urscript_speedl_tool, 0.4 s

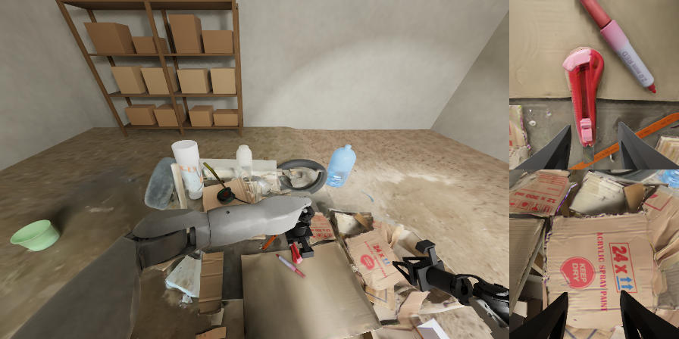R 525 610 275, -20 65 74, 97 0 26, 45. L 165 649 374, -1 100 0, -99 -1 -16, 40. Base. Camera 727, 0 58 81, 100 0 0

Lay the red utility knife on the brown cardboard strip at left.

speedl(in_tool([0.000, 0.000, 0.000, 0.00, 0.00, 0.00]), a=5) # right
rq_move(126) # right
speedl(in_tool([-0.024, -0.014, -0.011, 0.00, 0.02, 0.03]), a=5) # left
rq_move(101) # left
set_base([0.000, 0.000, 0.000])
